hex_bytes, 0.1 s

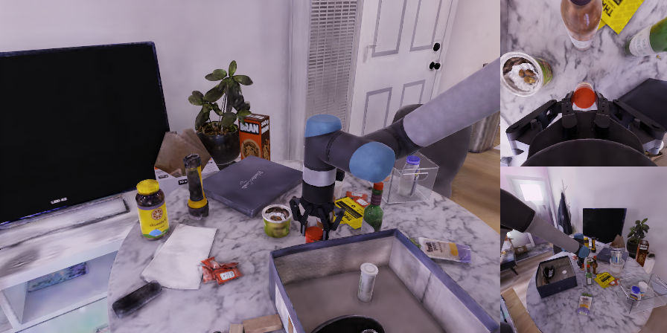R 150 517 654, 0 100 0, 89 0 -45, 42. Camera 582, -1 44 90, 100 3 0

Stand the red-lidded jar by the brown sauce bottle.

7FC802812800800800FA0
